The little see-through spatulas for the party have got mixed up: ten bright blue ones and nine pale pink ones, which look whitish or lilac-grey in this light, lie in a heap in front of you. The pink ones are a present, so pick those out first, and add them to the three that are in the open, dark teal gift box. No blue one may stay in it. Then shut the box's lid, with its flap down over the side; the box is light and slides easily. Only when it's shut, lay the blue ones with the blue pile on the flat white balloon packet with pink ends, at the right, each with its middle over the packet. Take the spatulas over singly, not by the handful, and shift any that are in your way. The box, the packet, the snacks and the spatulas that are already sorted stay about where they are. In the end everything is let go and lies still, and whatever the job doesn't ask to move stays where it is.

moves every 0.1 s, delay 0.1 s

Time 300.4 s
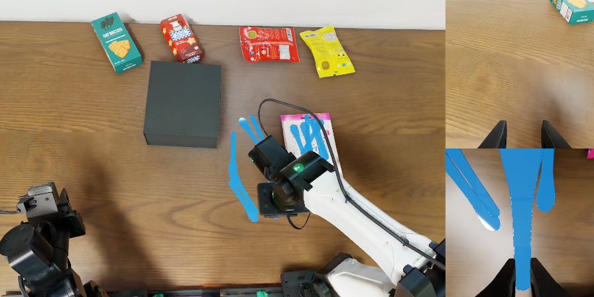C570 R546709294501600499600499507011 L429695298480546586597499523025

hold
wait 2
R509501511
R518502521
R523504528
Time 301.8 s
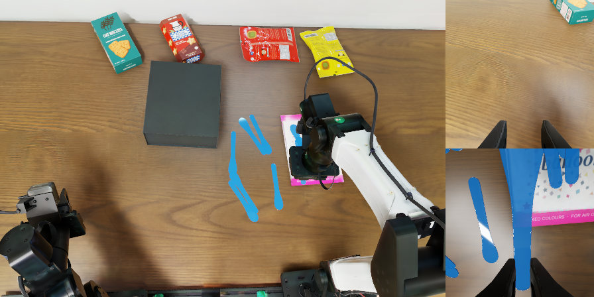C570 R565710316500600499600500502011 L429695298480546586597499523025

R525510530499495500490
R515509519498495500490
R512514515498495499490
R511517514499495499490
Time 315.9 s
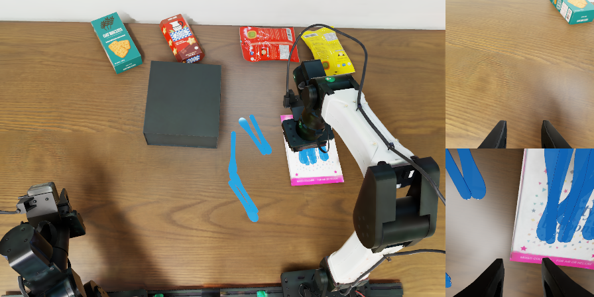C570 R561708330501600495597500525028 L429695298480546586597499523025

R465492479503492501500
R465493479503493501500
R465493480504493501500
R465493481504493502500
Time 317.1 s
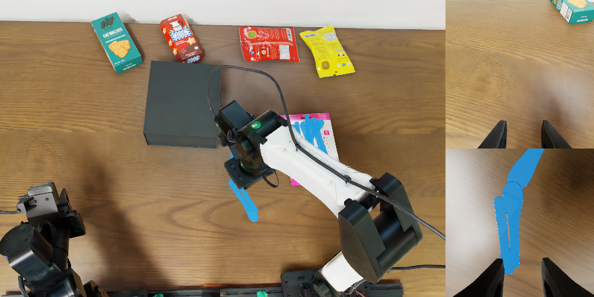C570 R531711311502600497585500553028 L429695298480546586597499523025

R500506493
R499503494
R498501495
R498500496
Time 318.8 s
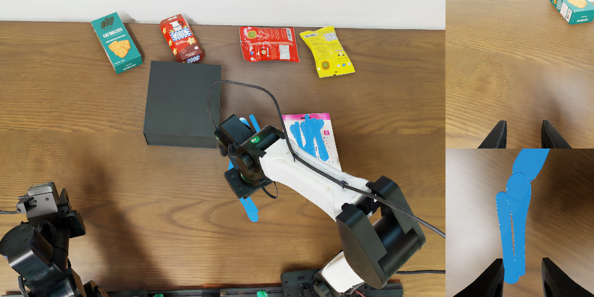C570 R531717308501600499585500552028 L429695298480546586597499523025

hold
R501512498500500500494
R502524496500500500494
R503530495
R504532495497500498500
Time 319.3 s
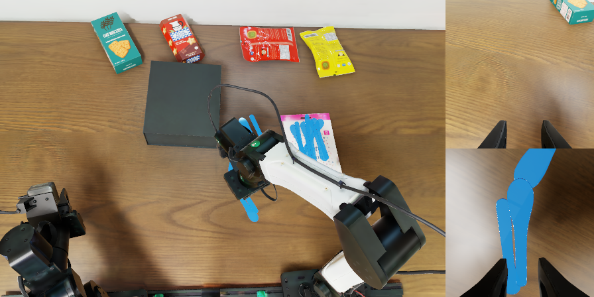C570 R531720308499600501585500552023 L429695298480546586597499523025

R504528496496500497500
R505524494496500497500
R504516495497500497500
R503511496497500497500
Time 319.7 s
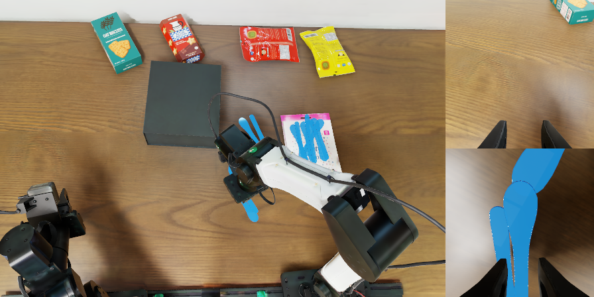C570 R531726308499600501585500552023 L429695298480546586597499523025

R503510497497500497500
R503510497497500498500
R503509498497500498500
R503509497497500498500
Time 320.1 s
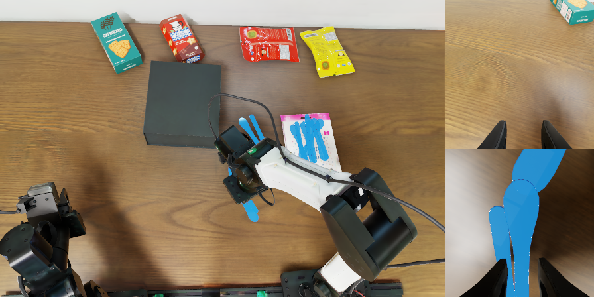C570 R531727308499600501585500552023 L429695298480546586597499523025

R503507498498500498478
R502504499499500499478
R504504500500500498491
R504504500500500498491
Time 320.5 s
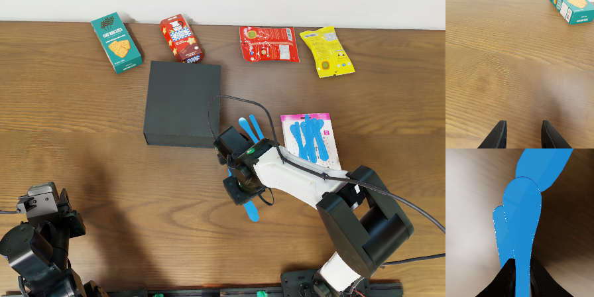C570 R531728307499600499585501552011 L429695298480546586597499523025

R503493502500500498491
R502481503
R500467504
R494454509503500502491
R488445515506500505491
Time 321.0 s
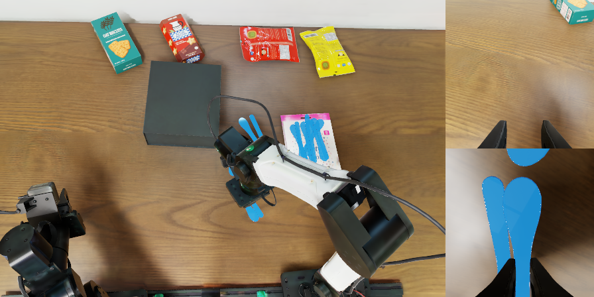C570 R534725304506600493585499552011 L429695298480546586597499523025

R486439516508500507491
R488454515508500507491
R489470513507500506491
R492481509505500505491
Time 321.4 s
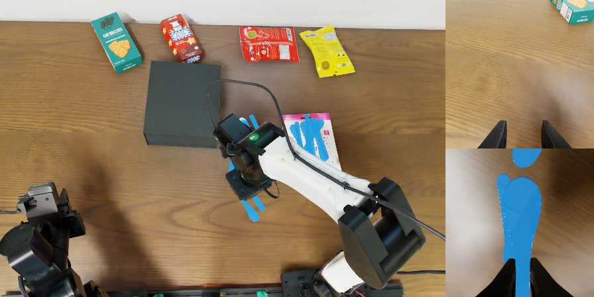C570 R533714306505600495585499552011 L429695298480546586597499523025

R493483508504500504491
R493483508505500505491
R492483508505500505491
R493486507504500504491
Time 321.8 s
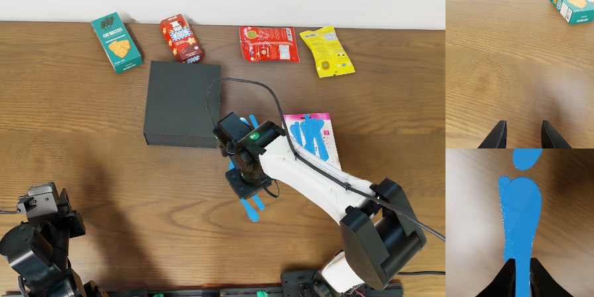C570 R532712306504600496585499552011 L429695298480546586597499523025

R495489505503500503491
R498495501
hold
hold
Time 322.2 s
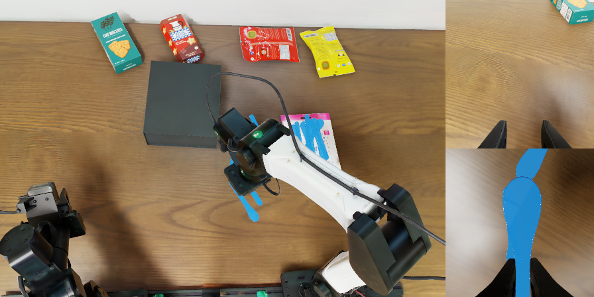C570 R531709308501600499585500552011 L429695298480546586597499523025

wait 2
R512501507500502500491
R523502515500504500491
R533503520499505500491
R535504521499504500491
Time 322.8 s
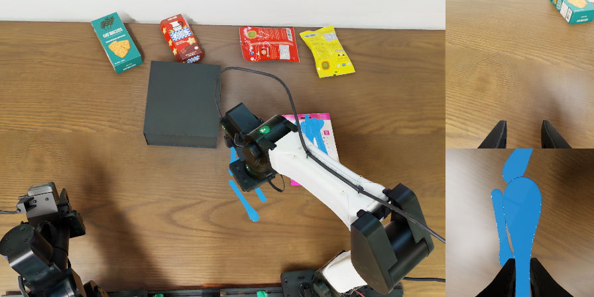C570 R535709311501600500587500549011 L429695298480546586597499523025

R535505520499503500491
R535506519499503500491
R534506520499502500491
R534507521499502500491
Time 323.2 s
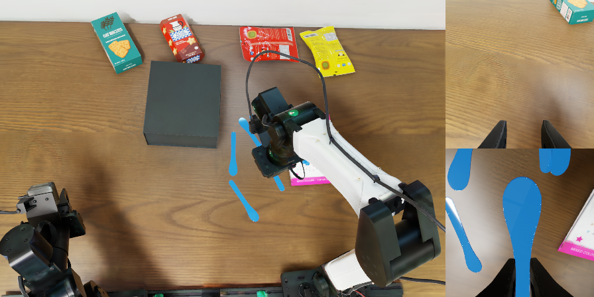C570 R547709318501600499591500541011 L429695298480546586597499523025

R533507523499502500491
R533509525498502500491
R533510524498502499491
R533511524498503500491
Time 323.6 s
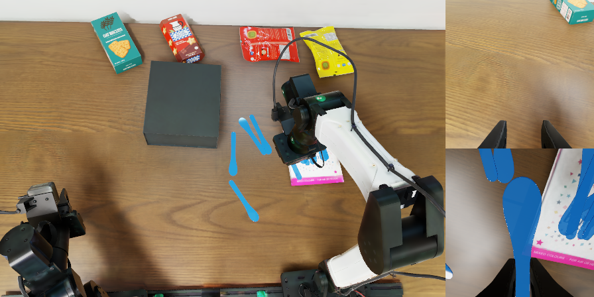C570 R558709326500600500593500535011 L429695298480546586597499523025

R533511523498503500491
R533512523498503500491
R522511515
R518516513498501500491
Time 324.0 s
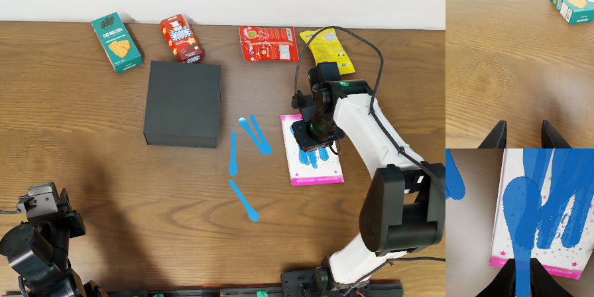C570 R569710333500600500596500530011 L429695298480546586597499523025

R517519513498502500491
R519521513498503500491
R514517508497502500491
R508518505
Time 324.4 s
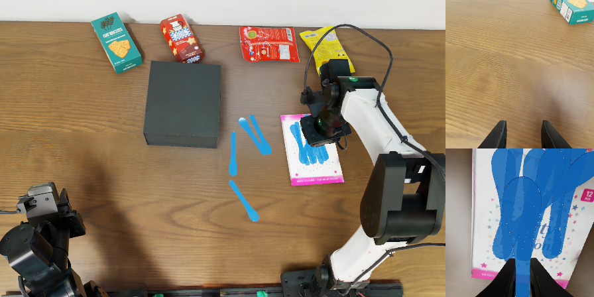C570 R574713336500600500596500526011 L429695298480546586597499523025

R505519504
R505521502
R505522499497501500491
R505523497496501500491
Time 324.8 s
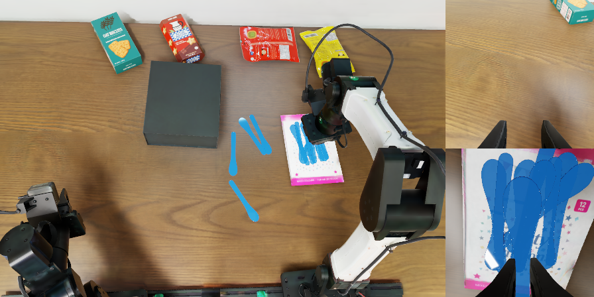C570 R575715339500600502596499526011 L429695298480546586597499523025

R505525494495501500491
R505524491494501500491
R505524489494501500491
R504524488494501500491
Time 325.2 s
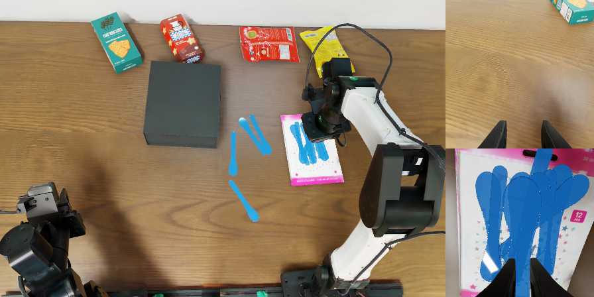C570 R576716341500600504597499526011 L429695298480546586597499523025

R504523488493501500519
R503522488493501500519
R503520488493501500513
R503519489494501500500
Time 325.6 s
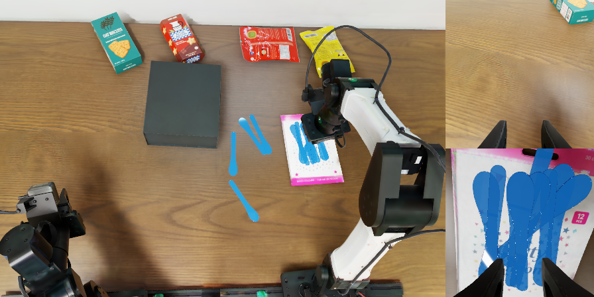C570 R576717341500600504597499526028 L429695298480546586597499523025

R503519489494501500500
R503519489494501500500
R503516490495501500500
R502508494
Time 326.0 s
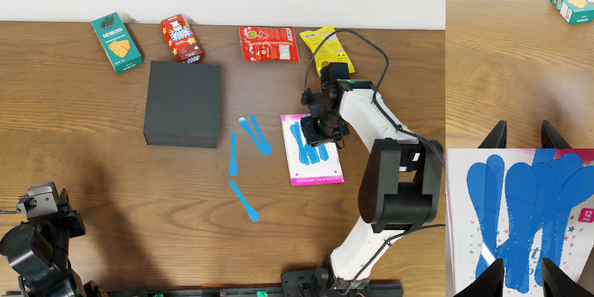C570 R576721339500600500597500525028 L429695298480546586597499523025

R501503498
hold
hold
R500478499499498500500
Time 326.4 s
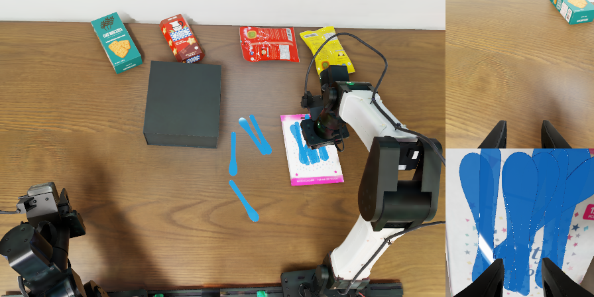C570 R576722338500600499597500525028 L429695298480546586597499523025

R499454499499496500500
R492445502503495500500
R486443509510494501500
R476455500510492501500
